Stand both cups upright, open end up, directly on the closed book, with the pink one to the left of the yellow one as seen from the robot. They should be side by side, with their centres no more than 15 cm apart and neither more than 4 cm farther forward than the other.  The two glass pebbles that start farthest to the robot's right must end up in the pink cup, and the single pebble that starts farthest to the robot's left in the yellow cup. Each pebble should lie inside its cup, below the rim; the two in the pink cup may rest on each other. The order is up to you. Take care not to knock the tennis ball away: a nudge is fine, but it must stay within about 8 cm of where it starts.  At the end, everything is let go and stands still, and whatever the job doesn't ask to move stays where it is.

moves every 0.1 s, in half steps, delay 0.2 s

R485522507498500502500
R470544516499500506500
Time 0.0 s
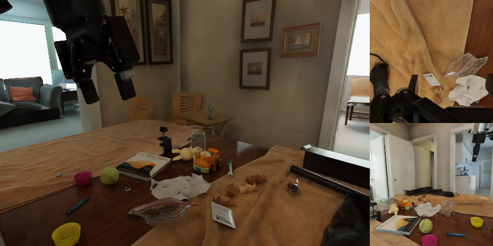C515 R472518331523597505419517556089e353453266

R448578528498500509500
R430602540500500508500
R417620547502502508500
R411626548502502508500
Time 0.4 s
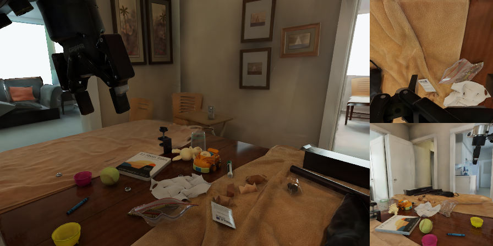C515 R466527333519598503417514555089e353453266

R410626548502502508500
R409624546503502507500
R410624548503504507500
R411626548502504508500
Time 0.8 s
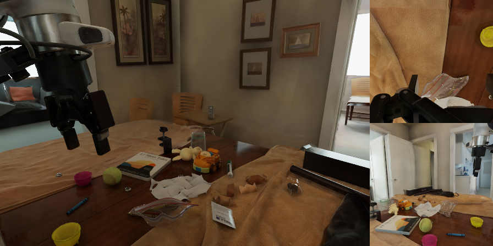C515 R453546340514599501416511553089e355452265

R417628545502504508500
R421628544500504508500
R434622539496504513500
R455584529500504508500
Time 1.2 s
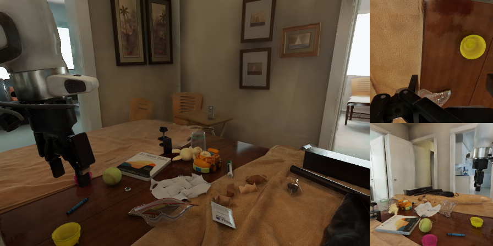C515 R442563346510599502416508553089e359450266

R464582525500504508500e716492450
R471582518501504506500e712498459
R471588520503504507500e695494495
R472592522502504510500e664488537
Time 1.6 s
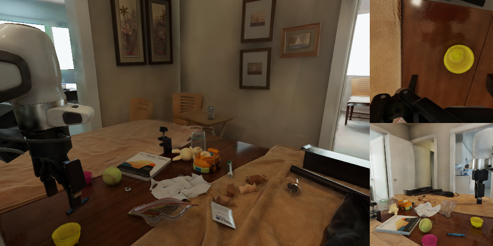C515 R435576349506600499415505553089e374445270

R475594517500504512500e628480583
R487576507497504507500
R504554501
R515530501
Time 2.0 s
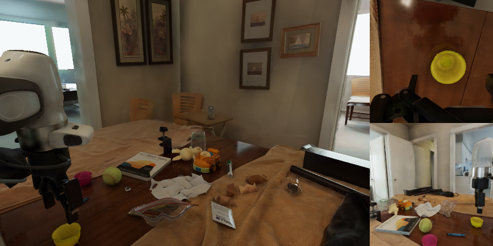C515 R429589352499600502415498553089e395444271

R517514503
R517504505
R516498507
R514496508
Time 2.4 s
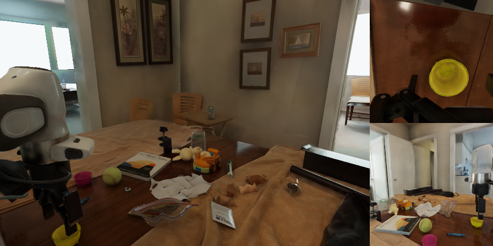C515 R429593351499600500415499553089e399442279

R511496506
R509498504
R507500503
hold
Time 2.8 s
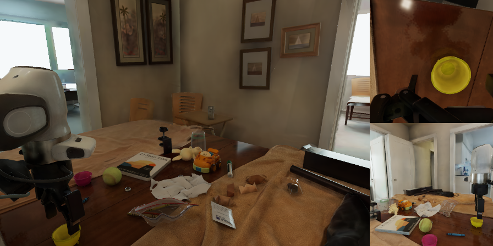C515 R430592352500600500416500554089e399442280

hold
hold
hold
hold
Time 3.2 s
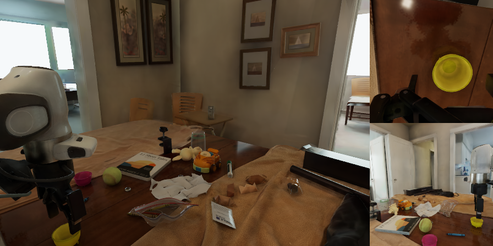C515 R431592352500600500416500554089e399442280

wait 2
R497512505
R495524507
R495536505
R496544501
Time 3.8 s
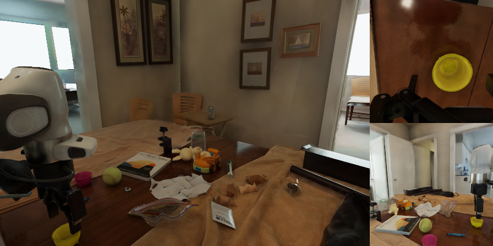C515 R431593353501600501416500554089e400442283

R498540498
R499534496
R502522498
R504512499
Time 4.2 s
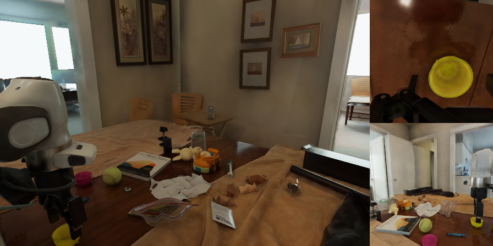C515 R430598353501600501415500553089e401441291

R502506500
hold
hold
hold
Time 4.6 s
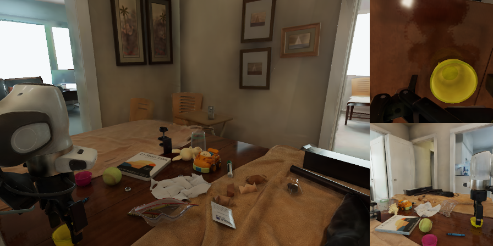C515 R430600353502600500415501553089e402441296

hold
hold
hold
hold
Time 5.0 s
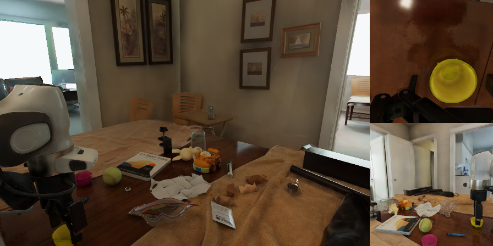C515 R430600353501600500417501555089e402441296

hold
hold
hold
R500500498500498502460
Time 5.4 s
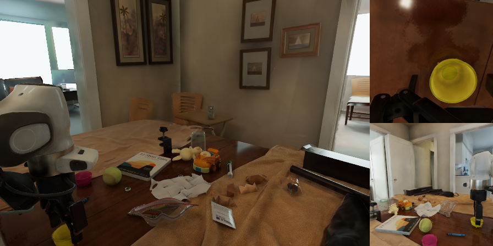C515 R430600353501600500416500554089e402441296

R500500498500500502460
R500500498500500500460
R498500500500500500460
R498500500500500500460
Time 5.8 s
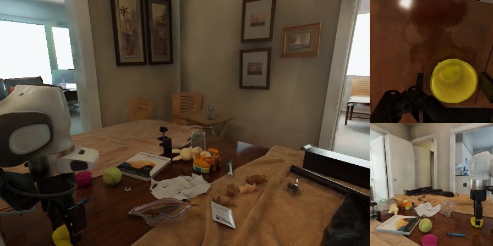C515 R430600353500600500416500554065e402441296

R498500500500500500460
R498500500500500500460
R498500500500500500460
hold
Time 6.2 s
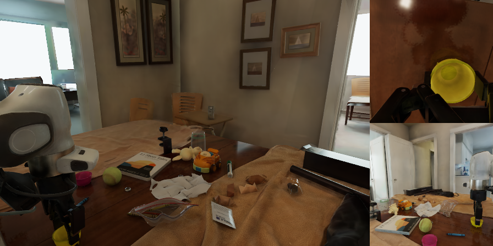C515 R430600353500600500416500554058e402441296

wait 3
R498474500
R500448502
R510418529
R525394556502506500490
R543406594502510498490
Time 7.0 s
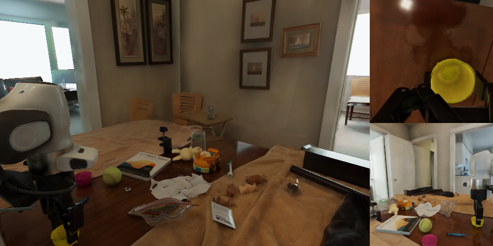C515 R429597353499600499415500552058e402441291

R550428621502512500490
R553460636498510500490
R560486641494506499490
R570504641491504496490
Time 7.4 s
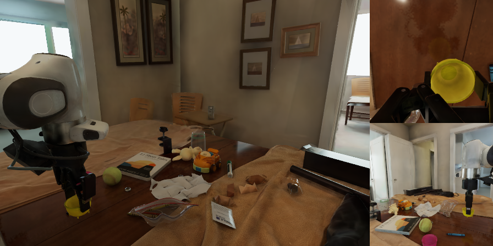C515 R434584369498600504418496556058e401442288

R580510641488504492490
R585512642488502492490
R583512645488502492490
R582512647489502494490
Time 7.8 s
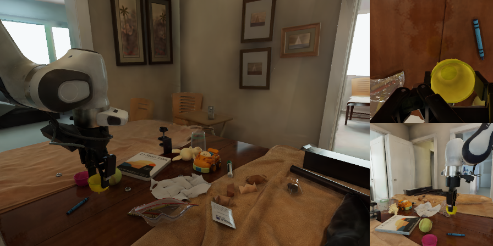C515 R441583390497600504420495560058e399442309

R574512651491502496490
R570514651491502498490
R570516649492502500490
R566518642494504501490
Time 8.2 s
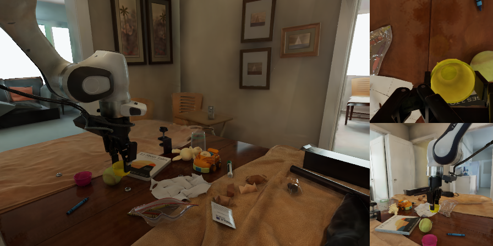C515 R451583411500600503421499562058e393449333

R563518634494504503490
R554528620494504503490
R548534611495504505490
R538546590497506505490
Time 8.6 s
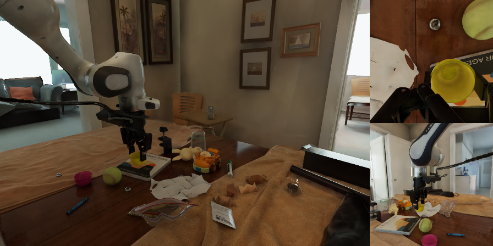C515 R459583430502600501422501563058e392459348

R531556574497506505490
R520558551497508505490
R514554538497510505490
R507542527499510506490
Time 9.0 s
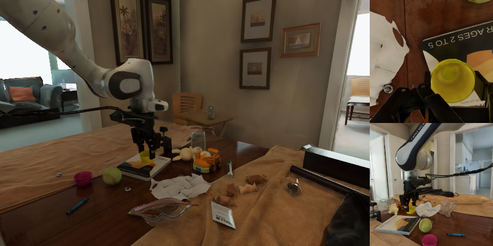C515 R464590440502600500423502563058e395468358

R502530520499512506490e523526516
R501522516501510506490
R501518514501508506490
R502512512501508504490
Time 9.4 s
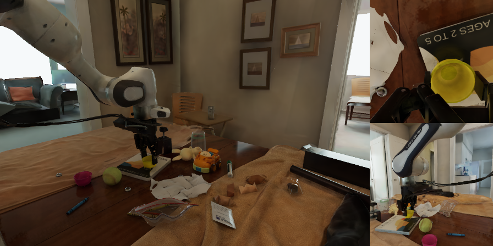C515 R464595442502600499424502565058e396473361

R502508512501506504490
R502508512501506504516
R502506512501506504516
R502506510501506504516
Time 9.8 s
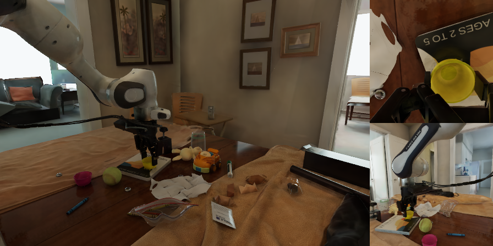C515 R464596442502600499424502566058e397473361

R502506510501506504510
R503506507501506504500
R503506504
hold
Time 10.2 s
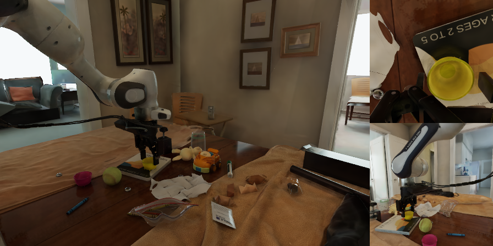C515 R465596444501600500426500567074e398474362

hold
R496498501
R496498501
hold
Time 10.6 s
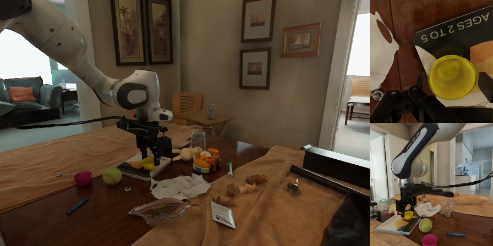C515 R465597444500600500427500568074e399474362

hold
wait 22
R498474498
R498450498
R476420490
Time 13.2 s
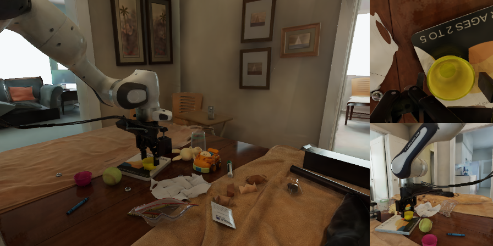C515 R465596444500600500427500568074e398474362

R453394481
R415406461500502500513
R385426443498504500513
R362458427498506500510
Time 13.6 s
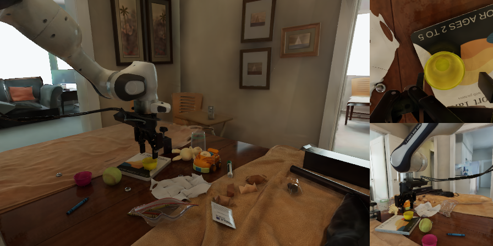C515 R461586444500600501427500568078e395468358

R356480422
R358490422
R363492423502504498500
R371490425
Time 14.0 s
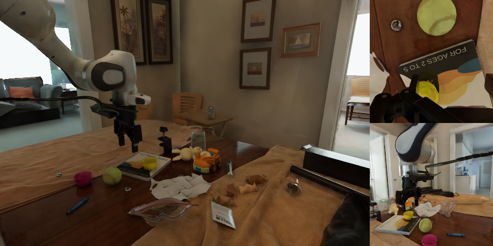C515 R440582436499600499428500570088e387458348

R378486430504504497500e503440402
R392494439504504497500e510450415
R402500448506504499500
R423514460506504499500
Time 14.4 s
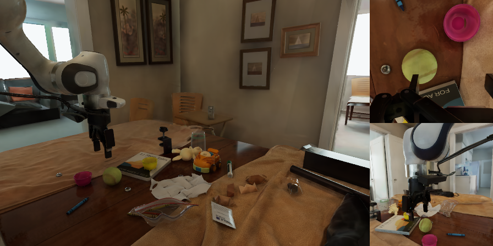C515 R421583426500600497430502571088e383451338

R441528469506504499500
R464534481506504497500
R478538492506504497500
R490530500506502497500
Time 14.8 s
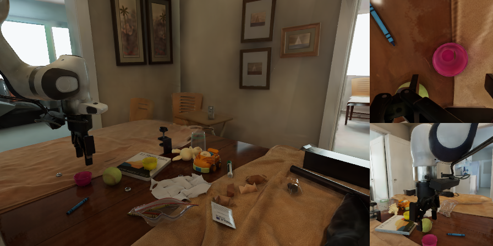C515 R411586421499600498431501573088e383448333

R495526507
R500516512
R501510514
R501504514
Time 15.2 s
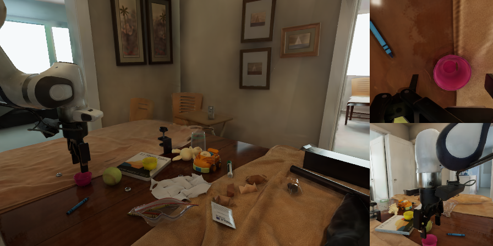C515 R409591418500600498432501574088e382449334

R501502514
R501500514
R501500514
R500500512
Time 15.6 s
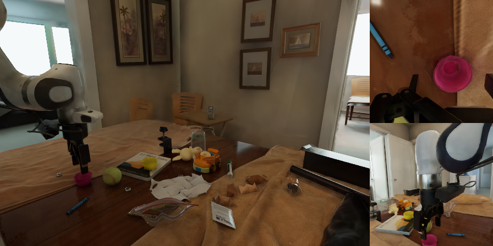C515 R409592419500600498432501574088e382449335

R502500508
R503500506
R503500504
hold
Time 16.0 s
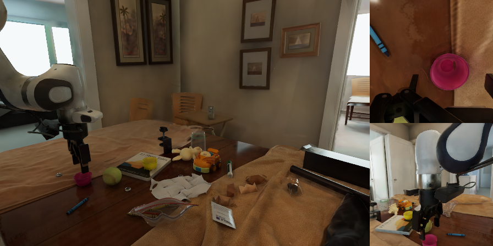C515 R409592420500600500432500573088e382449335

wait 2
R500514502
R500528502
R500540502
R502548502
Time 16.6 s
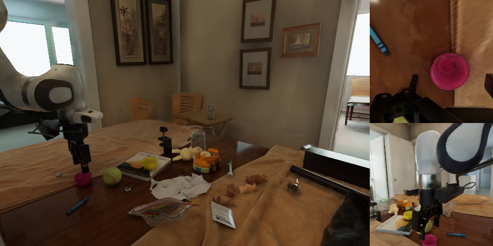C515 R409593420500600500433500574088e382450336

R502542502
R505534503
R505518505
R503506507
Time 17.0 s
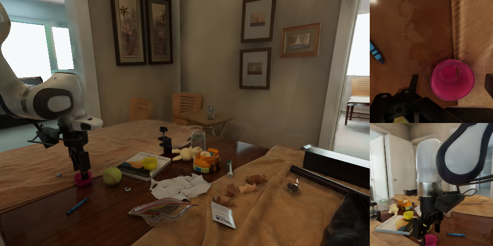C515 R408599419501600500434501575088e381452340

R503500506
R501496506
R503496504
R503498504
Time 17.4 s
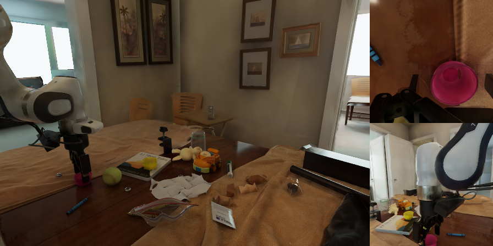C515 R409601420501600500434501575088e380453341

hold
hold
hold
hold
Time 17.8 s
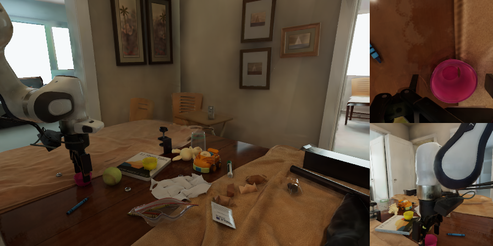C515 R409600420501600500433500574088e381453341

hold
hold
R498500500498502500460
R498500500498502500460
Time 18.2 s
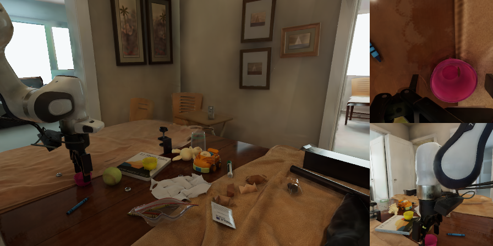C515 R409600420501600500432500573088e381453341

R498500498498502500460
R498500498498502500460
R498500498498502500460
R500500498500502500460
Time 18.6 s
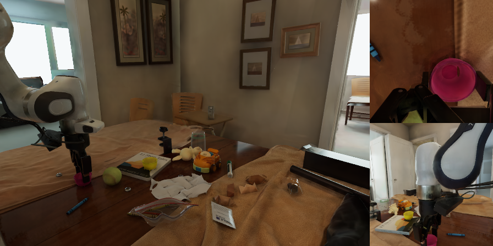C515 R409600420501600500432500573058e381453342

R500500498500502500460
R500500498500502500460
hold
hold
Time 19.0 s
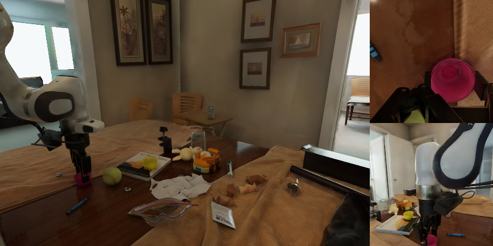C515 R409600420500600500432500574058e381453342

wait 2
R500472498
R500446498
R512404508500492500490
R520366519500482500490
R550372547502476502490
